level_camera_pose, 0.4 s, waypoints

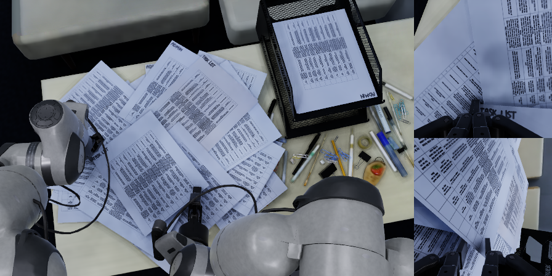R -27 1190 188, 5 52 85, 2 -85 52, 28. L -329 1229 302, 1 100 0, 78 0 62, 0. Camera 1261, 0 96 28, 100 0 0
R493797297505552585502415552028 L418807325501600500578500562000

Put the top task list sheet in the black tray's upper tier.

R493796296504547588502412547000 L412798321501600500578500562000
